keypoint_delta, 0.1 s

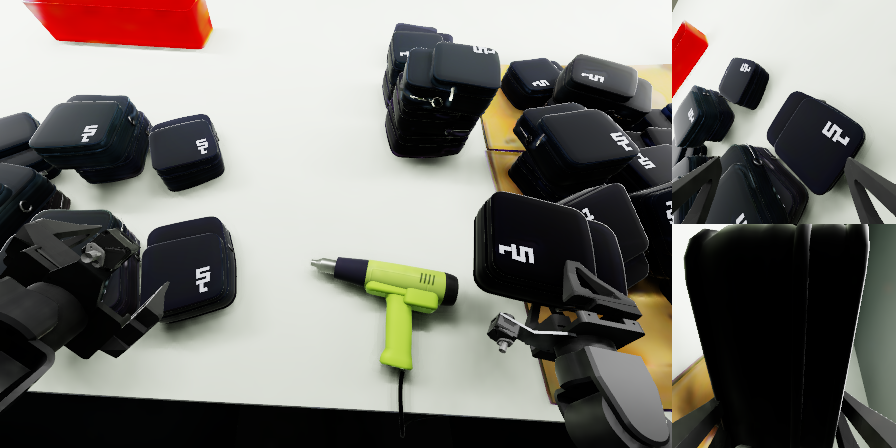R 305 395 133, 19 25 95, 7 -97 25, 67. L -246 329 135, 4 64 77, 67 55 -50, 95. Base. Camera 547, 0 87 50, 100 0 0

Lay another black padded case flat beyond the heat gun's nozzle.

R483494520456479508438528498 L500500500502503497497498502 B500500500
